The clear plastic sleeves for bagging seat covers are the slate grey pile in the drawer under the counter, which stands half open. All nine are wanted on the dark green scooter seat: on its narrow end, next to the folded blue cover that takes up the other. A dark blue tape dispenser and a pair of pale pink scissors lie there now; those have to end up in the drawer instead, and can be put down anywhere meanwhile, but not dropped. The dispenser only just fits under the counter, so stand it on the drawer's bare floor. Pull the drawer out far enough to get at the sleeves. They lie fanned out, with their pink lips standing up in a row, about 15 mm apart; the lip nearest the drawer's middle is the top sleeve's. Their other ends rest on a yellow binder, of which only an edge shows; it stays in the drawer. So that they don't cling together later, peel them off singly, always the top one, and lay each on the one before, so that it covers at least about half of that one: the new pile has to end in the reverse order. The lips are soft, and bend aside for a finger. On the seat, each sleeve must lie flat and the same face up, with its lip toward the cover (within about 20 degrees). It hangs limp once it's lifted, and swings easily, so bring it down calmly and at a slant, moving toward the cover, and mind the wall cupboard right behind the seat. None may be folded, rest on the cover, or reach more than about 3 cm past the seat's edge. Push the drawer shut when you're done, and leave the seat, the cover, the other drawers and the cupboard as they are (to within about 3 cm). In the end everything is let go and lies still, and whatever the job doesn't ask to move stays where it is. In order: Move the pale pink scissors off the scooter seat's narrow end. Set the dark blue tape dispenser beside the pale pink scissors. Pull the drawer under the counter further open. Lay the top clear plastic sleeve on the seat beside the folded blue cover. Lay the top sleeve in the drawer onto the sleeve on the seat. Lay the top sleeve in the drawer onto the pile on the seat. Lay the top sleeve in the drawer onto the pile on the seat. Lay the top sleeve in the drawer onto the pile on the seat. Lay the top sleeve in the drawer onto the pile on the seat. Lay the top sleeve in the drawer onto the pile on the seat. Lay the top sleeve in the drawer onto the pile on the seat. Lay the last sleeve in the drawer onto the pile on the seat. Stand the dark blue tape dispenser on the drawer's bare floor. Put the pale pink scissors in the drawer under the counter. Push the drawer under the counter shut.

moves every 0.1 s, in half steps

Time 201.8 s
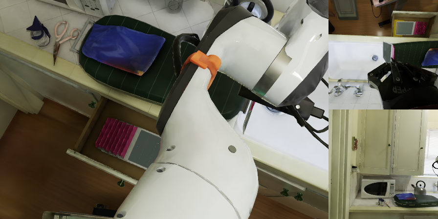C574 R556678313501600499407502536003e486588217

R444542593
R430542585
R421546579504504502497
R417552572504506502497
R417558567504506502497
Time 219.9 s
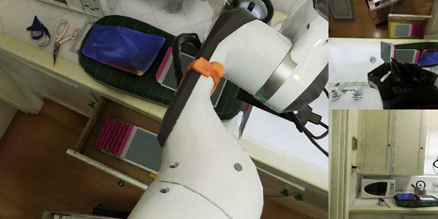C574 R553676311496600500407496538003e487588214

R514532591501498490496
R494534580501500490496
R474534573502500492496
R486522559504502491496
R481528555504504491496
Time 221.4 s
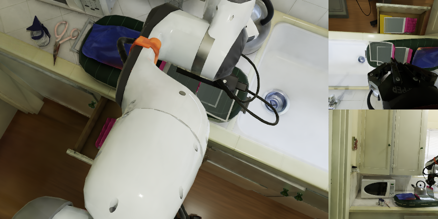C574 R525698331497600497406498535003e484590228

R477552548505504493496
R476556549506504494497
R472560551506504494497
R464566554506504494496
R477554548506504494496
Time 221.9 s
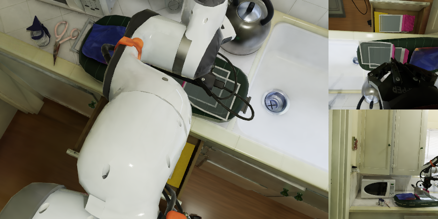C574 R515707335497600497407498536003e482591233

R474558550505504493496
R470560552506504494496
R464564554506502494496
R471558549506502494496
R476554546506502494496
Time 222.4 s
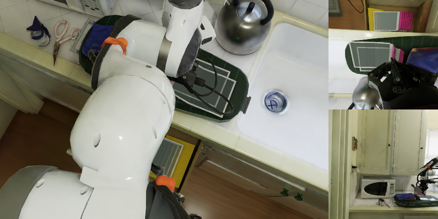C574 R506716340498600497407499536003e480594239

R481548543506504494496
R488542542506504494496
R489538541506502494496
R493534539507502496496
R497530539505502497496
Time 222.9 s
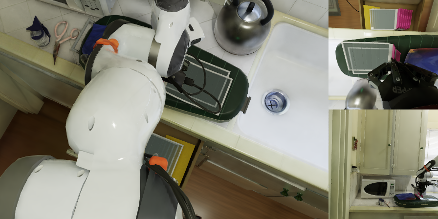C574 R501722342498600498407499536003e479595243

R501526537505502497496
R501526537504502495496
R502524538506502494496
R500526539506504494496
R504522539506504494496
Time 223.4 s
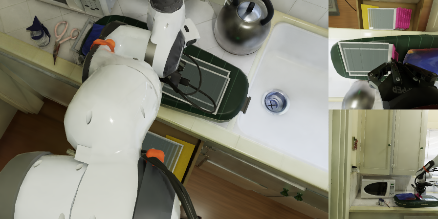C574 R498724343498600498407499536003e478596245

R508520537504502495496
R511516535505502497496
R513514534505502497496
R515512533505502497496
R515512533504502495496
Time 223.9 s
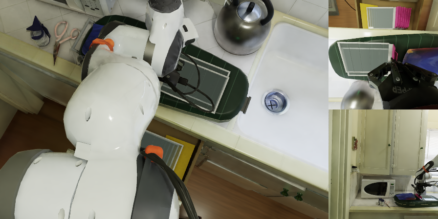C574 R498725344498600498407499536003e478597246

R514512529504502495496
R512510521
R509506511
R509502504
R506498499
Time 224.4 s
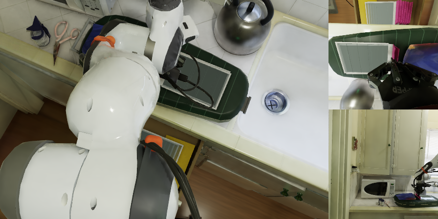C574 R499727348500600500407500537003e478599249

R505496497
R504496495
R501498495
R501498495
R501498495
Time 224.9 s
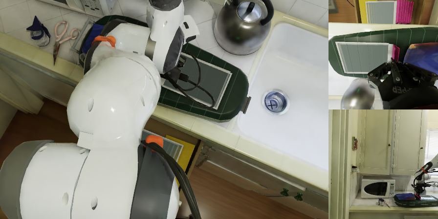C574 R499727348500600500407500537003e478599249

R500498496
R500498496
R500498496
R500498496
R500496496501500502521
R500496496501500502521
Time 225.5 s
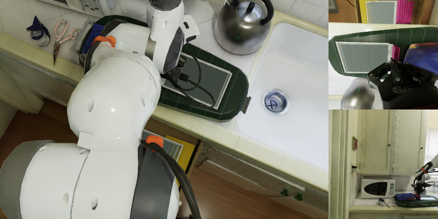C574 R500726348500600500407501537009e478598248

R498478492501500502520
R494460490500498500511
R472444463
R452434433
R436452410
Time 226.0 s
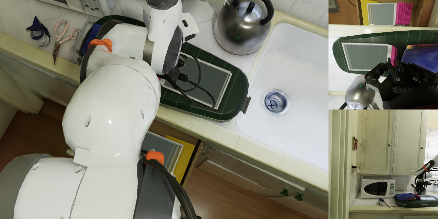C574 R498720345501600501407501537025e478595243

R428472401497498499500
R428492396
R447500422
R449504428
R450506430
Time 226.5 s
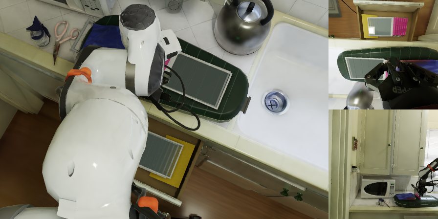C574 R487718330502600500407502536025e478590229

R443508422502500499500
R453504440
R451506436
R449506433502498499500
R444510424
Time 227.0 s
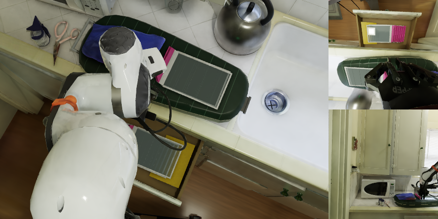C574 R479720318504600500406503535025e478588220

R454508441
R453516440
R453524440502500499500
R449534433
R458528448
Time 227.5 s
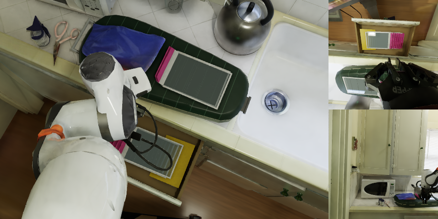C574 R471725307505600500406505534025e477587214

R461540453
R466552457
R465566456499500503500
R472554468
R478566478
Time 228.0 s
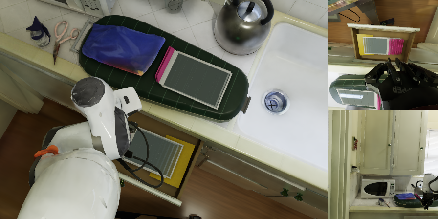C574 R465733298504600501406504533025e476587215

R484578489498502504500
R485596490
R487580494
R489588497495502503500
R489592502496502505500
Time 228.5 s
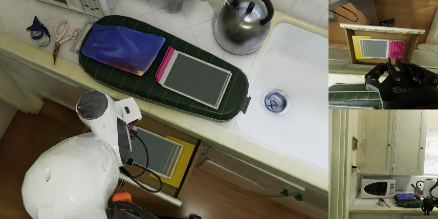C574 R464746296503600502406502533025e474590227

R490602503496502505500
R493584504
R497590506
R499596510497500502500
R501592513
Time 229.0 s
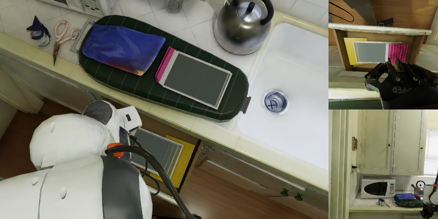C574 R462760294500600501406500534025e470596243

R503598512
R505596513
R506592515
R506570515
R508562514
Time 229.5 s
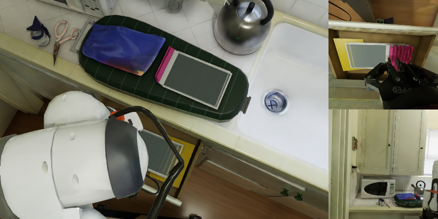C574 R461772294500600500406500534025e468605257

R508554514
R508550514
R510548513
R510544513
R509542511
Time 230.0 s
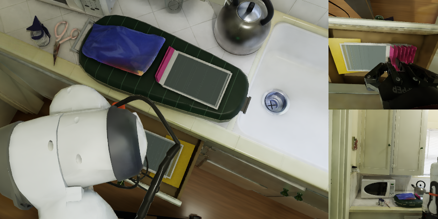C574 R461778294500600500406499534025e467610263

R509540511
R511540510
R511536510
R511530510
R511524510
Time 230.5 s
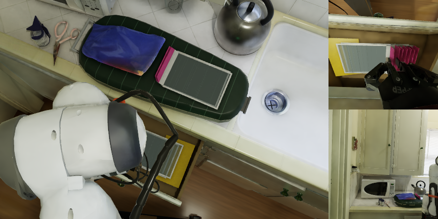C574 R461781294499600500406499534025e466613266

R511520510
R511518510
R510516508
R507512505
R505506501
